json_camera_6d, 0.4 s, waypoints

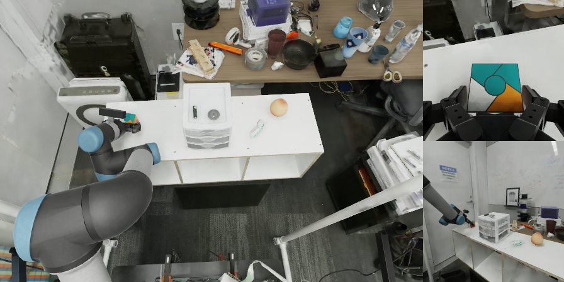R -347 -74 1133, 14 -25 96, 98 16 -10, 78. Camera 1303, 0 -45 -89
{"arm": {"position": [-0.347, -0.074, 1.133], "rotation": [0.134, -0.955, -0.266, 0.982, 0.165, -0.096], "gripper": 0.078}}

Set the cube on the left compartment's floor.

{"arm": {"position": [-0.346, -0.077, 1.134], "rotation": [0.134, -0.955, -0.266, 0.982, 0.165, -0.096], "gripper": 0.037}}
